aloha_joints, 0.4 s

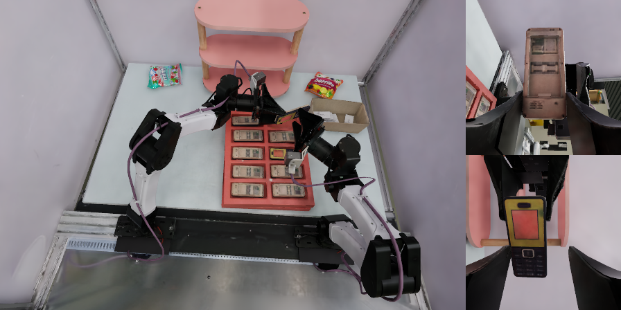R joints 8 52 21 32 -41 -90, 306 -174 264, 65 76 2, -3 0 100, 68. L joints -36 119 82 34 55 -82, 332 -123 249, 0 -100 -2, -11 -2 99, 49. Camera -199 10 946, 47 1 -88, 6 -100 2
[-0.621, 2.069, 1.431, 0.585, 0.958, -1.427, 0.56, 0.139, 0.910, 0.370, 0.562, -0.717, -1.568, 0.78]

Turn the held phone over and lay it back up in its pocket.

[-0.575, 2.179, 1.642, 0.258, 1.030, -0.844, 0.08, 0.150, 0.853, 0.507, -0.001, -0.663, -1.552, 0.79]
